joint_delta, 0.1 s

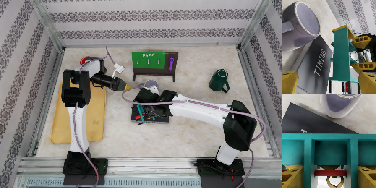R joints 60 97 74 -49 22 35, 240 -19 126, 47 4 -88, 33 -94 13, 58. L joints -5 131 96 -85 74 60, 352 113 120, -22 -94 -24, -51 -10 85, 73. Camera -185 17 963, 51 3 -86, 1 -100 -3

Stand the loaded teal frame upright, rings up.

R523467546400540392484 L500500500500500500501
